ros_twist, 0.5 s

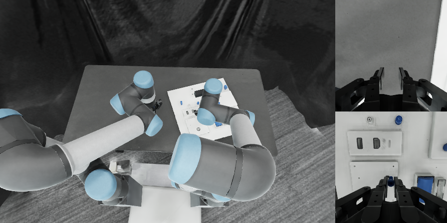R 379 -220 74, -1 0 -100, 27 -96 0, 11. L 372 71 138, 0 0 -100, 28 -96 0, 27. Camera -92 -42 1046, 46 2 -89, 1 -100 -2

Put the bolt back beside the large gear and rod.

right_twist: {linear: {x: 0.247, y: -0.172, z: 0.006}, angular: {x: -0.02, y: 0.31, z: 0.00}}
right_gripper: {position: 0.000}
left_twist: {linear: {x: 0.000, y: 0.000, z: 0.000}, angular: {x: 0.00, y: 0.00, z: 0.00}}
left_gripper: {position: 0.027}
